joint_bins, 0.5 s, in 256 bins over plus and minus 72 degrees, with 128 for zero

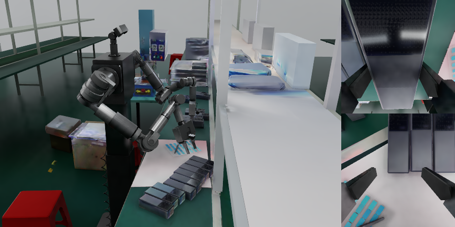R joints 142 -91 -130 -88 10 119 66, 471 -162 95, 37 -20 -91, -47 -88 0, 72. L joints -120 -75 138 -107 -35 114 -56, 456 311 85, 0 0 -100, -1 -100 0, 53. Camera 521 -1774 903, -10 93 -34, 99 11 0

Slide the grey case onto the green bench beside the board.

122 127 124 131 125 122 133 231 133 129 131 134 133 118 131 127
